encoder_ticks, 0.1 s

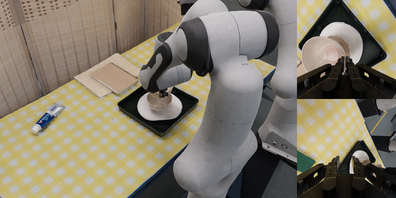R joints -10 32 -6 -84 17 84 67, 561 -323 215, -44 37 -82, -62 53 57, 30. L joints -9 -2 -20 -151 -9 161 61, 422 12 149, 18 -14 -97, -77 60 -23, 5. Camera -222 719 1008, 52 -51 -68, -70 -72 0
1937,2414,1983,1090,2241,3002,2811,30,1941,2027,1815,335,1951,3885,2742,5

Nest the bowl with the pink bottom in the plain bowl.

1937,2414,1983,1090,2241,3002,2811,31,1943,2044,1815,336,1960,3899,2741,0
